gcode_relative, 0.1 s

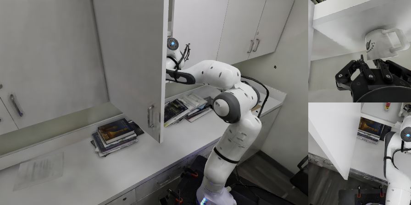R 637 -266 628, 74 -40 -55, 56 81 16, 37. Camera -58 636 1056, 48 -67 -56, -81 -59 0

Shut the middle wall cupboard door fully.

G91 G1 X-3.4 Y2.2 Z5.7 A0.0 B0.0 C0.0 S37.3
